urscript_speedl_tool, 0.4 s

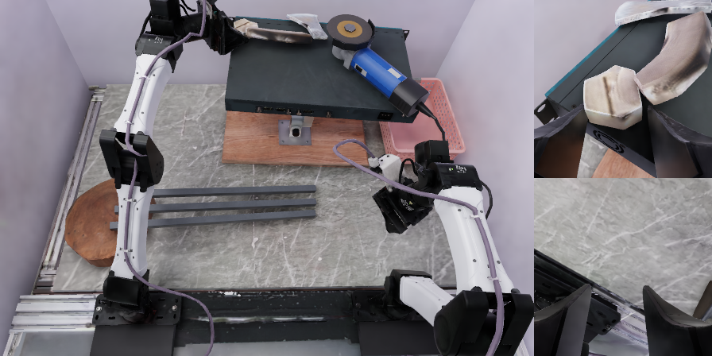R 318 808 382, -20 95 26, 80 1 60, 49. L -60 615 802, 88 10 47, 47 -2 -88, 57. Camera 958, 2 85 52, 100 -2 0

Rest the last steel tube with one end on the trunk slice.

speedl(in_tool([0.000, 0.000, 0.000, 0.00, 0.00, 0.00]), a=5) # right
rq_move(116) # right
speedl(in_tool([-0.001, 0.000, 0.001, 0.00, 0.00, 0.00]), a=5) # left
rq_move(60) # left
